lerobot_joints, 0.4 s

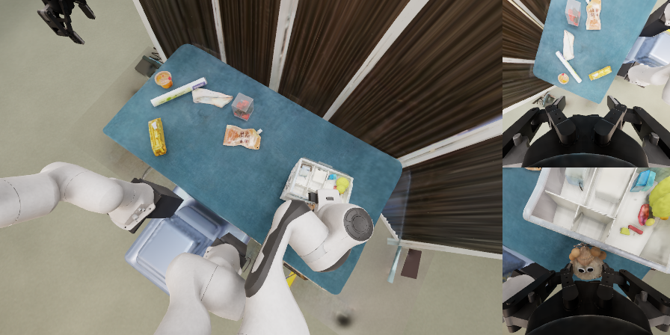R joints 10 -27 -40 -154 -18 132 -93, 347 -429 211, 3 5 -100, 55 -84 -2, 51. L joints 12 -20 10 -107 4 87 42, 394 441 517, 0 0 -100, -90 -43 0, 85. Camera 220 -248 976, 20 14 -97, 56 -83 0
{"right_j1.pos": 10.4, "right_j2.pos": -26.7, "right_j3.pos": -39.7, "right_j4.pos": -153.6, "right_j5.pos": -18.3, "right_j6.pos": 131.6, "right_j7.pos": -92.5, "right_grip.pos": 60, "left_j1.pos": 12.2, "left_j2.pos": -20.4, "left_j3.pos": 10.4, "left_j4.pos": -106.5, "left_j5.pos": 3.8, "left_j6.pos": 86.5, "left_j7.pos": 41.8, "left_grip.pos": 100}

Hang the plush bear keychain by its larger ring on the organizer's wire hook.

{"right_j1.pos": 8.4, "right_j2.pos": -27.9, "right_j3.pos": -42.0, "right_j4.pos": -157.5, "right_j5.pos": -18.3, "right_j6.pos": 135.9, "right_j7.pos": -92.8, "right_grip.pos": 13, "left_j1.pos": 12.2, "left_j2.pos": -20.4, "left_j3.pos": 10.4, "left_j4.pos": -106.5, "left_j5.pos": 3.8, "left_j6.pos": 86.5, "left_j7.pos": 41.8, "left_grip.pos": 100}
